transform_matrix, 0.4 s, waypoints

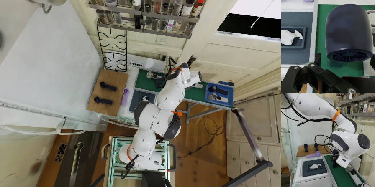R 564 -141 151, 13 67 -73, 98 -17 2, 86. Camera 132 -7 1152, 31 3 -95, 6 -100 -1
matrix: 0.115 0.985 0.129 0.564 0.720 -0.172 0.673 -0.141 0.685 0.015 -0.729 0.151; gripper: 0.086

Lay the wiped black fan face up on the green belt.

matrix: 0.153 0.986 0.066 0.556 0.894 -0.167 0.416 -0.141 0.421 -0.004 -0.907 0.231
